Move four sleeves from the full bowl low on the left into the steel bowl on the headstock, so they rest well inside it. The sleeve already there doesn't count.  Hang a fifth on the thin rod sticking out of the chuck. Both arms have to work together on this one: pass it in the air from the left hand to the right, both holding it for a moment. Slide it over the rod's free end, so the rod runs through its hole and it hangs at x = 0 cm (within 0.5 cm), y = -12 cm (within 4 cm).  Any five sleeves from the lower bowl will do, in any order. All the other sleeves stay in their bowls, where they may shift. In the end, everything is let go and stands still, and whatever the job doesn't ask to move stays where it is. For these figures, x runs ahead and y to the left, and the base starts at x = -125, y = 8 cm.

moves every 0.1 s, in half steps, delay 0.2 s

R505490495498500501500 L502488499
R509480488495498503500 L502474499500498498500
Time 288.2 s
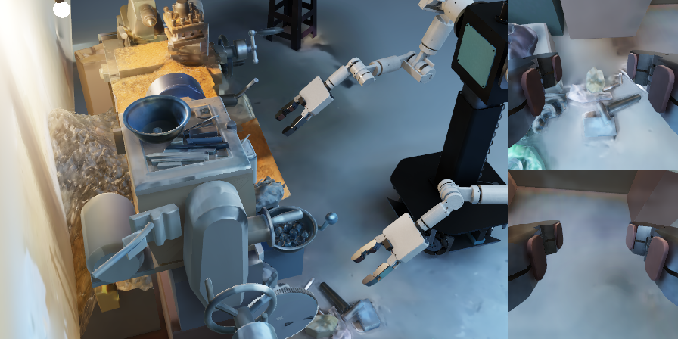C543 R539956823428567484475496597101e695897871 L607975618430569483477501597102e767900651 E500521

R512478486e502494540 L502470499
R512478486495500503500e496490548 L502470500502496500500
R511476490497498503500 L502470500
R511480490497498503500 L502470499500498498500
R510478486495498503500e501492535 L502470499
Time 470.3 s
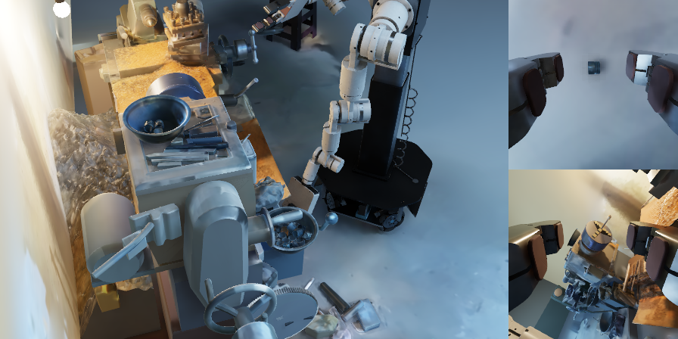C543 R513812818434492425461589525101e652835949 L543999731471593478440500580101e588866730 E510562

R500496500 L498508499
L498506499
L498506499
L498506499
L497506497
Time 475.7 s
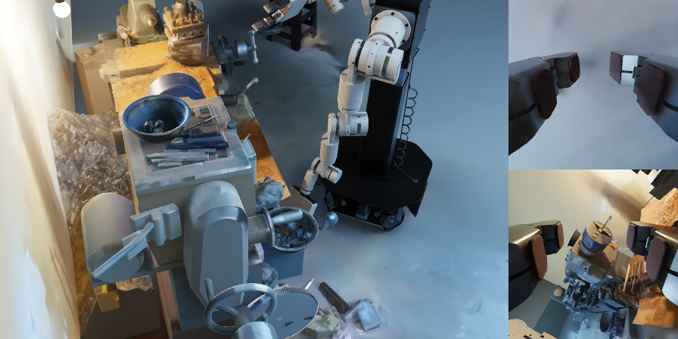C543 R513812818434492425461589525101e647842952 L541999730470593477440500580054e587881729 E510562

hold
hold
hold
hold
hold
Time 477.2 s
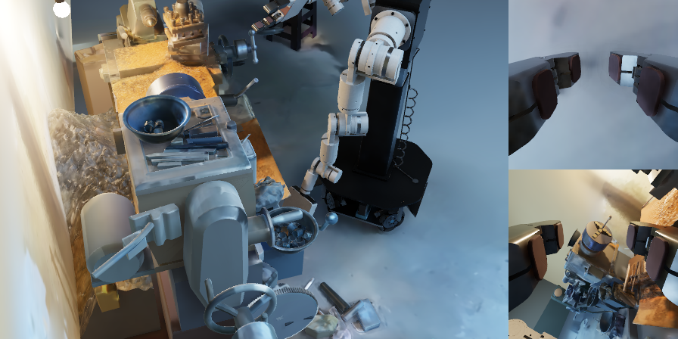C543 R513812818434492425461589525101e647842952 L541999730470593477440500580053e587881729 E510562

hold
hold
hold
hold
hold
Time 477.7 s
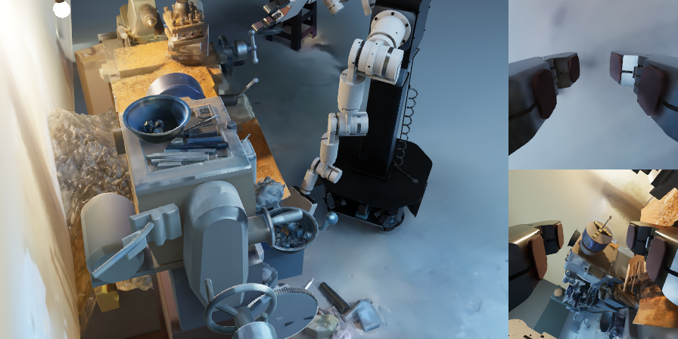C543 R513812818434492425461589525101e647842952 L541999730470593477440500580053e587881729 E510562

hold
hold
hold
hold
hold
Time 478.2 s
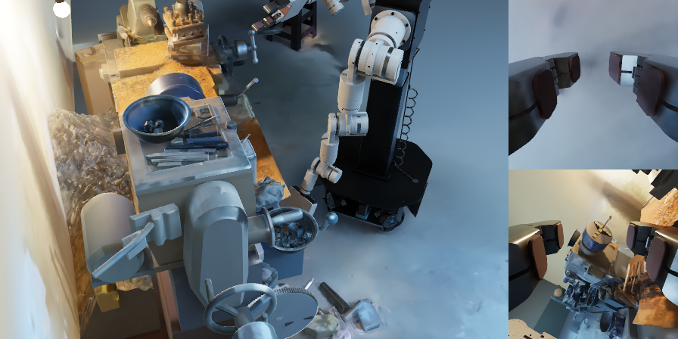C543 R513812818434492425461589525101e647842952 L541999730470593477440500580051e587881729 E510562

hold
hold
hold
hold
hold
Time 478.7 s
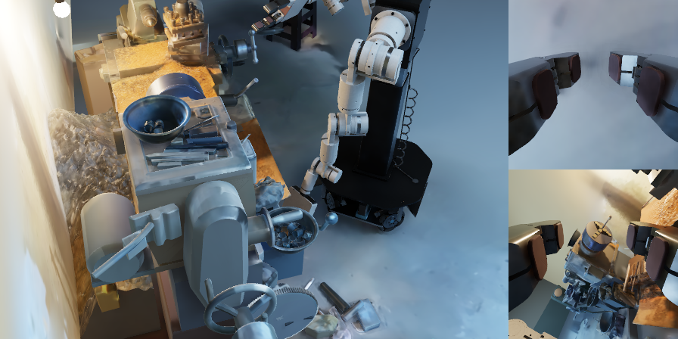C543 R513812818434492425461589525101e647842952 L541999730470593477440500580054e587881729 E510562

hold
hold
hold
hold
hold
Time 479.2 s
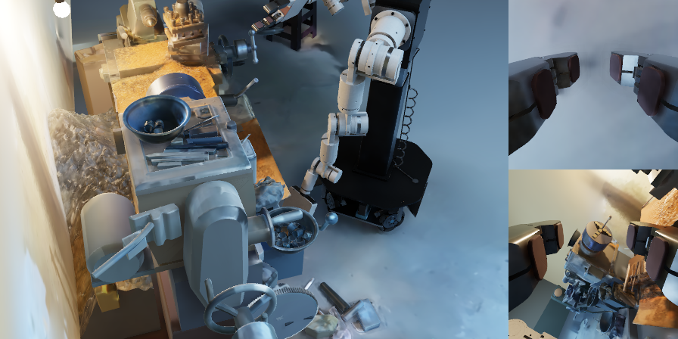C543 R513812818434492425461589525101e647842952 L541999730470593477440500580053e587881729 E510562

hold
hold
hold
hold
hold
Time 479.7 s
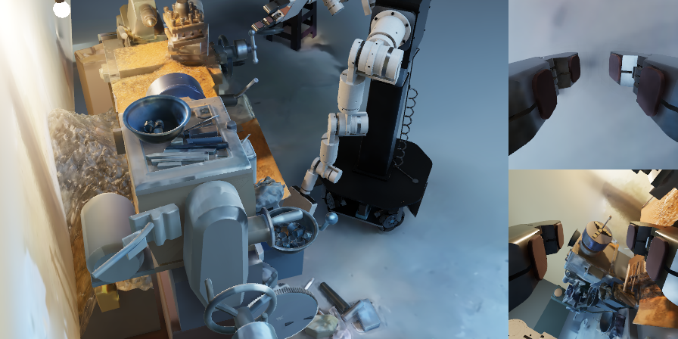C543 R513812818434492425461589525101e647842952 L541999730470593477440500580051e587881729 E510562

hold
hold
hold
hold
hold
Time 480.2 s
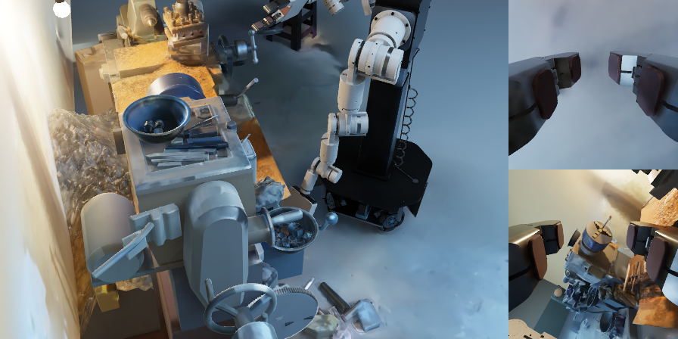C543 R513812818434492425461589525101e647842952 L541999730470593477440500580052e587881729 E510562

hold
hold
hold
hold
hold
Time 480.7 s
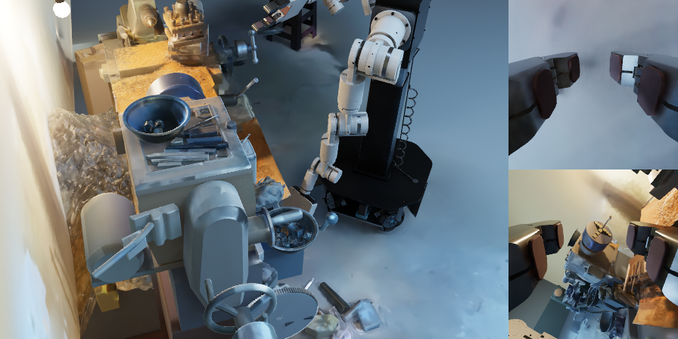C543 R513812818434492425461589525101e647842952 L541999730470593477440500580054e587881729 E510562

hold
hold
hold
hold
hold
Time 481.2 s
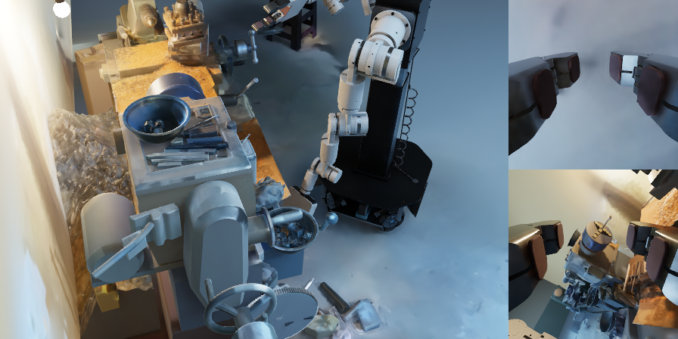C543 R513812818434492425461589525101e647842952 L541999730470593477440500580051e587881729 E510562

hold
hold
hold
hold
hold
